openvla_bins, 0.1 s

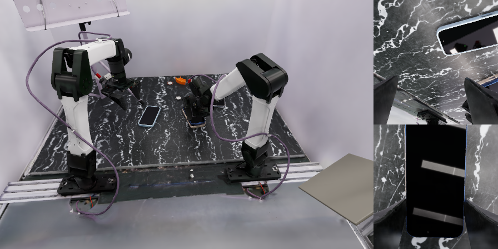R 43 -41 1080, -22 11 97, 95 -21 24, 72. L -246 -98 989, 0 75 66, 49 -58 66, 84. Camera 719, 0 -75 -66

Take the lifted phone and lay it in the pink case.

128 128 128 128 128 128 165 128 128 128 128 128 128 254
